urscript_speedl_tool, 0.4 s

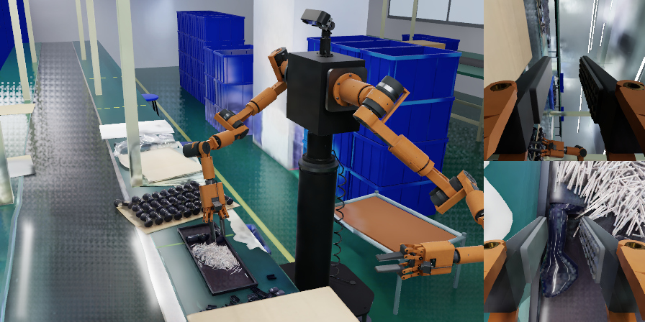R -87 886 1632, 16 94 -31, -90 1 -44, 30. L 366 695 1121, -99 0 -17, 0 -100 -1, 26. Camera 915, 0 34 94, 100 0 0

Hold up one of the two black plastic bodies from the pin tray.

speedl(in_tool([0.005, 0.007, 0.000, 0.00, 0.00, 0.00]), a=5) # right
rq_move(147) # right
speedl(in_tool([0.000, 0.000, 0.000, 0.00, 0.00, 0.00]), a=5) # left
rq_move(157) # left
